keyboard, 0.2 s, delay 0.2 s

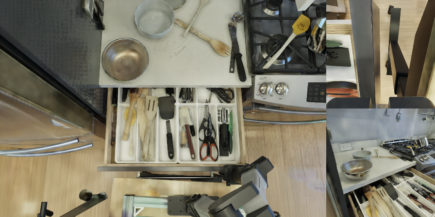R 248 1064 -29, -4 100 5, -1 5 -100, 0. Camera 1022, 1 97 23, 100 -1 0

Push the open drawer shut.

> d2 f1 w18 i3 l1
